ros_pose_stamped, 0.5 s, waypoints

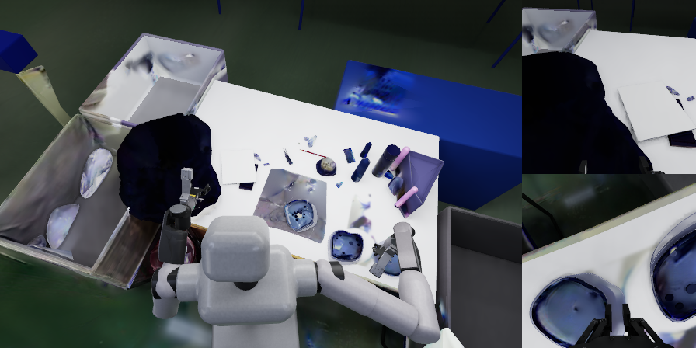R 152 -565 56, -1 -1 -100, 68 73 -1, 13. L 468 229 174, 80 -10 -60, -13 -99 0, 70. Camera -143 -33 1335, 50 -2 -87, -4 -100 0
right_pose: {position: {x: 0.1521, y: -0.5648, z: 0.0559}, orientation: {x: -0.365, y: -0.931, z: 0.005, w: 0.002}}
right_gripper: {position: 0.0131}
left_pose: {position: {x: 0.4677, y: 0.2289, z: 0.1741}, orientation: {x: 0.891, y: -0.058, z: 0.449, w: 0.027}}
left_gripper: {position: 0.0704}

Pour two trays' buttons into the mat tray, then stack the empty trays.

right_pose: {position: {x: 0.1791, y: -0.5305, z: 0.0549}, orientation: {x: -0.269, y: -0.963, z: 0.002, w: -0.002}}
right_gripper: {position: 0.0141}
